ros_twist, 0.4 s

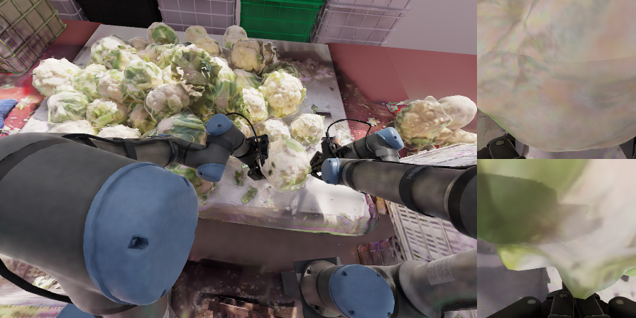R 392 -338 39, 8 55 -83, 99 -14 0, 0. L 417 -170 41, -11 -58 -81, -98 19 0, 74. Camera 70 2 757, 49 -9 -87, -9 -99 5

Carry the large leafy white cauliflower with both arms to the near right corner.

right_twist: {linear: {x: -0.029, y: -0.001, z: 0.073}, angular: {x: 0.00, y: 0.00, z: 0.00}}
right_gripper: {position: 0.000}
left_twist: {linear: {x: -0.028, y: -0.001, z: 0.073}, angular: {x: 0.00, y: 0.00, z: 0.00}}
left_gripper: {position: 0.074}
